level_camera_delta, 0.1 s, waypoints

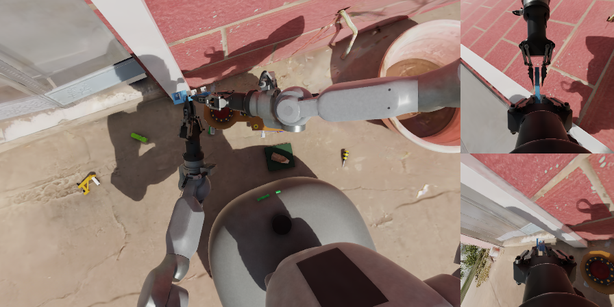R -100 804 209, -87 46 20, 50 77 39, 22. L -125 820 207, -4 -43 90, 50 77 39, 12. Camera 1142, 0 100 5, 100 0 0

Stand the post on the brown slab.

R499499499500500500478 L500500500499500501488
